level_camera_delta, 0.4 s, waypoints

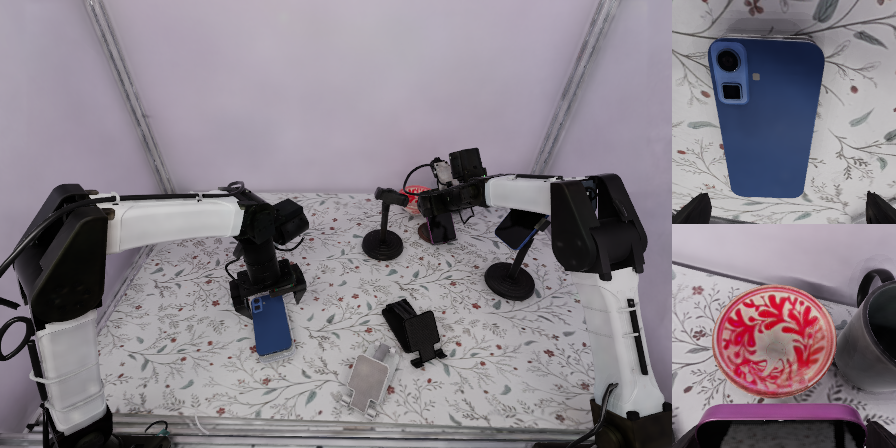R 264 572 766, -17 67 72, 96 -4 26, 93. L -137 582 434, 5 100 -3, 94 -3 33, 94. Camera 668, -1 64 77, 100 2 0

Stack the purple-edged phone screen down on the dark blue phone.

R500500500500500500501 L500498500501501499499
